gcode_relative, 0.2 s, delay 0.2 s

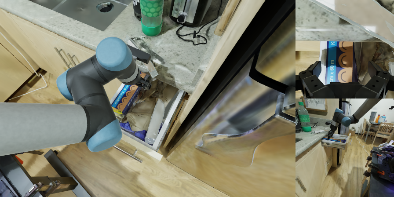R 693 -97 89, 31 13 -94, 23 -97 -6, 85. Camera 457 -361 640, 34 29 -89, 64 -77 0

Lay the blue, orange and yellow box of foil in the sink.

G91 G1 X1.8 Y1.9 Z-2.4 A0.4 B-0.1 C0.0 S80.0
